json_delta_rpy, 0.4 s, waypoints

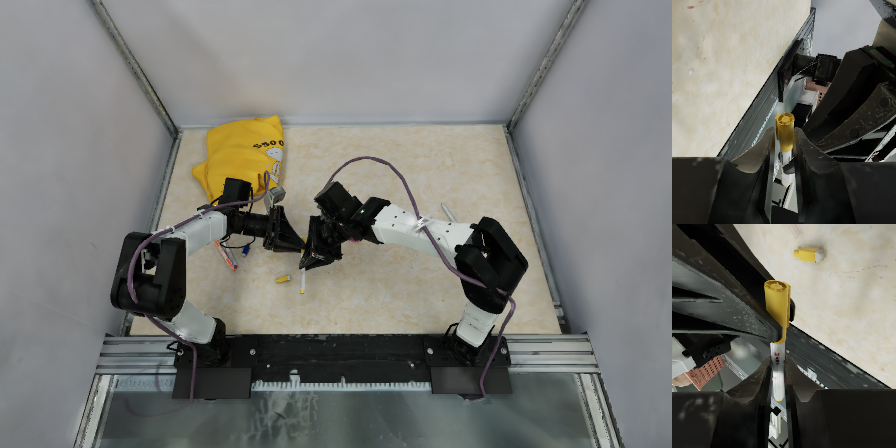R 183 80 143, -2 67 -74, 1 -74 -67, 9. L 233 93 138, -1 -94 -35, 1 -35 94, 12. Camera -164 -20 961, 48 3 -87, 0 -100 -3

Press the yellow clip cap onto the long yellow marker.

{"right": {"position": {"x": -1.8, "y": -2.0, "z": -6.7}, "rotation": {"roll": -1.2, "pitch": 1.0, "yaw": -0.8}, "grip": 0.00}, "left": {"position": {"x": 4.8, "y": 5.7, "z": -0.9}, "rotation": {"roll": 0.8, "pitch": 0.7, "yaw": 0.2}, "grip": 0.36}}
